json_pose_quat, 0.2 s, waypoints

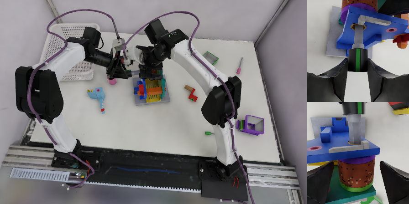R 382 32 166, 13 51 -85, 94 20 27, 85. L 362 133 153, 10 -87 -49, -92 -27 28, 32. Camera -122 -14 829, 46 2 -89, 7 -100 1
{"right": {"position": [0.382, 0.032, 0.166], "rotation": [0.104, -0.579, -0.769, -0.252], "gripper": 0.085}, "left": {"position": [0.362, 0.133, 0.153], "rotation": [0.394, 0.730, -0.460, 0.316], "gripper": 0.032}}

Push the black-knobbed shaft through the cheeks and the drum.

{"right": {"position": [0.380, 0.026, 0.180], "rotation": [0.105, -0.580, -0.769, -0.246]}, "left": {"gripper": 0.000}}
